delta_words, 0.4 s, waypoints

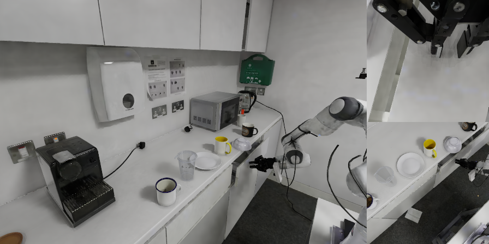R 470 714 1053, -87 34 35, 37 93 2, 28. Camera 601, 0 35 94, 100 0 0

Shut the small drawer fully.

R left 23 up 2 away 32 tipnear 4 cw 9 tipleft 12 open 1
